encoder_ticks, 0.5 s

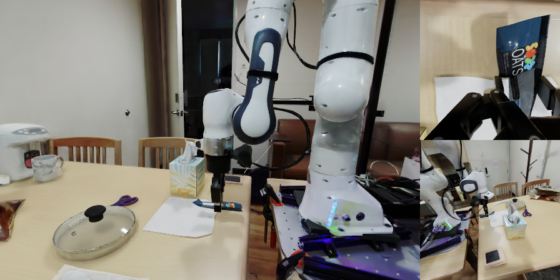R joints -23 2 22 -171 -7 172 6, 307 5 63, -2 0 -100, -1 100 0, 44. Camera 233 599 408, 17 -96 -23, -99 -17 1
1784,2075,2298,107,1971,4008,2116,44

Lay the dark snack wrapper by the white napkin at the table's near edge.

1886,2147,2080,115,1716,4085,2250,4
